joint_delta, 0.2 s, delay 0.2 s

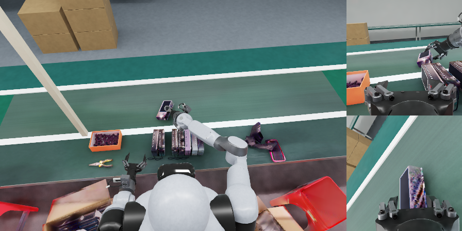R joints -1 75 -49 54 132 4 20, 778 7 44, 75 31 -58, -27 -65 -71, 60. L joints 100 -77 -32 -128 -10 14 1, 416 201 129, 95 -16 -28, -17 -99 0, 90. Camera -113 8 1256, 57 -3 -82, -8 -100 -2

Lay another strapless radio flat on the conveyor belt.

R489464500537500505498502
